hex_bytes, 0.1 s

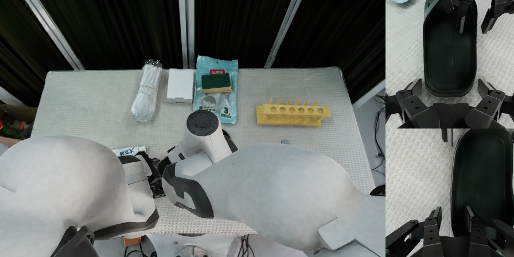R 23 818 224, 0 100 -1, -56 0 83, 36. L -90 836 199, 52 78 35, 56 0 -83, 85. Camera 855, 0 92 40, 100 0 0

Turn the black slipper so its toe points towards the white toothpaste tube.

7FB8028078008008009F3800800800800800800016
